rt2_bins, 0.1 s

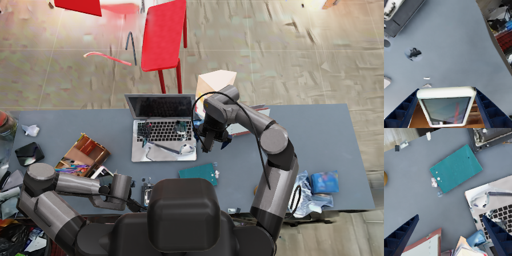R 407 -135 227, -23 8 -97, 34 94 0, 100. L 244 278 93, 20 24 -95, -77 64 0, 78. Camera 0 -45 1351, 39 -1 -92, -3 -100 0

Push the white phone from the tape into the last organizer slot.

0 128 128 128 128 128 128 1 129 132 124 127 127 131 164
